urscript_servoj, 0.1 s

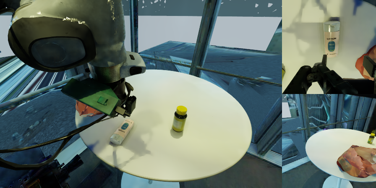R joints 11 -14 -20 -155 15 149 -35, 437 -29 137, 19 22 -96, -26 95 17, 72. Camera 230 -322 420, 64 56 -53, 66 -75 0
servoj([0.1913, -0.2393, -0.3522, -2.7041, 0.2696, 2.5975, -0.6135])
rq_move(46)

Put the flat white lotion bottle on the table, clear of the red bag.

halt
